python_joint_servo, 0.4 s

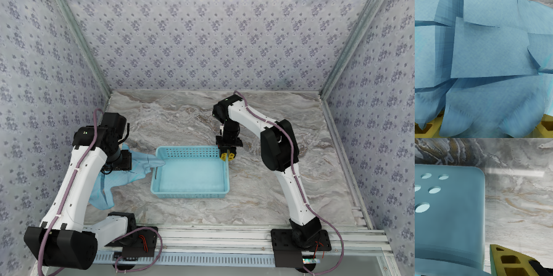R joints 33 135 118 -90 -18 27, 296 -47 71, -41 9 -91, 3 -99 -12, 7. L joints -5 62 66 -83 -15 -11, 184 337 203, 20 25 -95, 18 -96 -22, 51. Camera -180 8 902, 57 2 -82, 2 -100 -1
right.servo_j([0.580, 2.362, 2.061, -1.574, -0.313, 0.479])
right.gripper.move(0.007)
left.servo_j([-0.091, 1.083, 1.151, -1.443, -0.264, -0.186])
left.gripper.move(0.051)

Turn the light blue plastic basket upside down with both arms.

right.gripper.move(0.000)
left.servo_j([0.303, 1.017, 0.775, -1.024, -0.259, 0.319])
left.gripper.move(0.013)
